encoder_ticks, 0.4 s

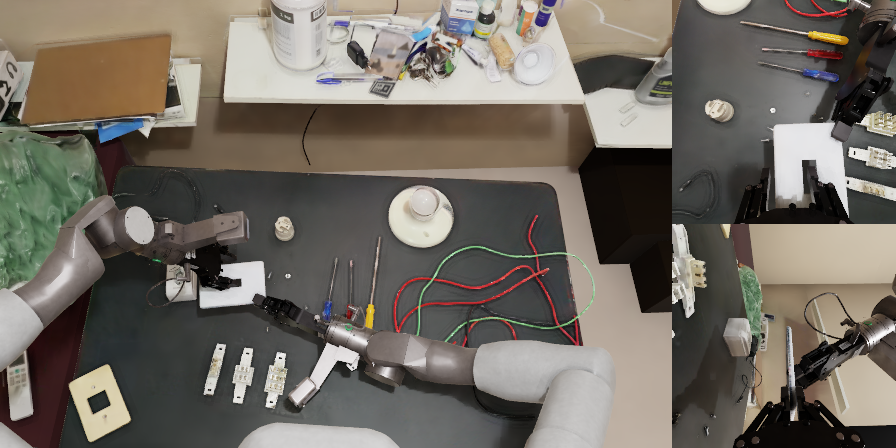R joints 55 32 -109 -89 -33 8 -34, 391 112 124, 42 91 0, 0 0 100, 7. L joints -96 54 113 -92 -46 22 -51, 448 165 135, 4 -50 -86, -100 -8 0, 42. Camera 48 -16 1198, 42 -1 -91, -2 -100 0
2677,2417,804,1030,1670,2140,1666,7,957,2668,3331,1002,1520,2294,1464,42

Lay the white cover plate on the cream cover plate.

2677,2417,804,1030,1670,2140,1666,0,959,2667,3332,1004,1520,2293,1465,0
